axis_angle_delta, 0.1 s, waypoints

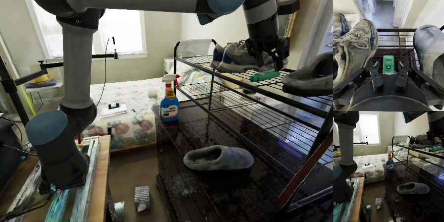R 730 -104 361, 47 3 -88, 6 -100 0, 60. Camera 268 -540 473, 22 87 -45, 97 -26 -3

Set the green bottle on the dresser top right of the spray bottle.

position: 0.7 0.0 -2.0; rotation: 0.20 0.56 0.80 0.5; gripper: 6.0
